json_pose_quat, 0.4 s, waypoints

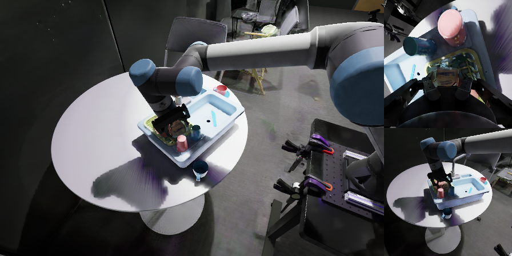R 712 170 104, -19 -23 -95, 59 75 -30, 66. Camera 436 586 658, 30 -60 -74, -89 -45 0
{"arm": {"position": [0.712, 0.170, 0.104], "rotation": [0.053, -0.327, -0.933, 0.143], "gripper": 0.066}}

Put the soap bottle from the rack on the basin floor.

{"arm": {"position": [0.710, 0.168, 0.100], "rotation": [0.052, -0.326, -0.933, 0.143]}}
